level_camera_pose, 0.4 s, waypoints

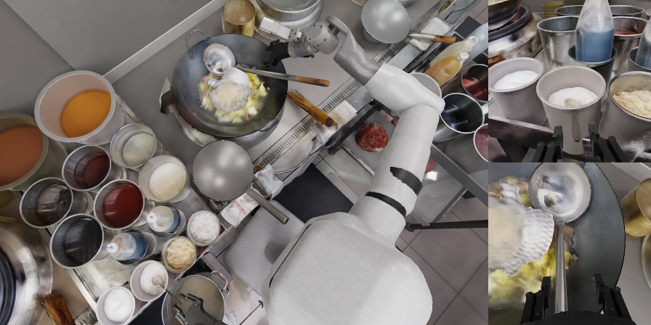R 79 781 624, -56 74 37, 30 -23 92, 50. L -210 910 -215, -85 23 47, 48 0 88, 30. Camera 1079, 0 96 27, 100 0 0
R520695406444574537530477592050 L447727196415523547548500588030

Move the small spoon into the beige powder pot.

R520695406444574537531476592050 L446728197415523547548500588000
